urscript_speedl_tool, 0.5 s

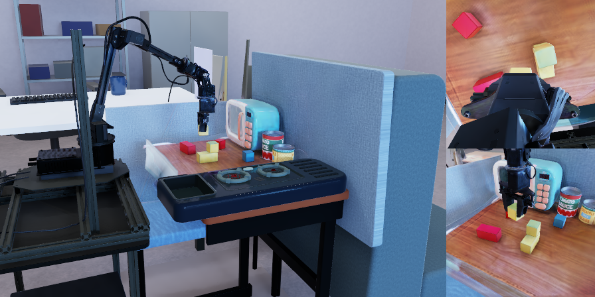R -62 323 1289, -1 100 -1, 17 -1 -98, 29. Camera 421, 0 29 96, 100 0 0

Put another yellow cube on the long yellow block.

speedl(in_tool([-0.027, 0.083, 0.014, -0.01, -0.01, -0.53]), a=5)
rq_move(255)
